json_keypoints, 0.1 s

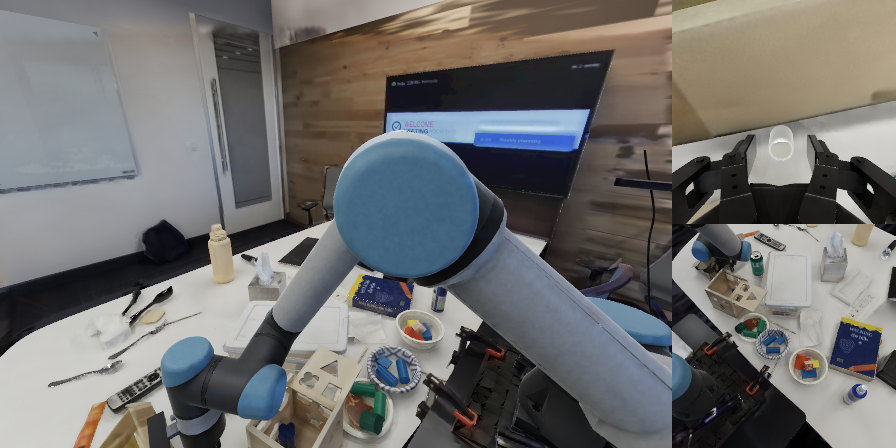R 498 431 38, 0 0 -100, 98 -21 0, 46. Camera 100 526 684, 61 -71 -36, -75 -66 1
{"arm": {"points": [497.1, 431.4, 157.7, 465.4, 438.1, 37.6, 529.8, 424.6, 37.9]}}

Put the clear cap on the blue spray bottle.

{"arm": {"points": [497.1, 431.4, 148.8, 465.3, 438.1, 28.6, 529.9, 424.6, 28.9]}}
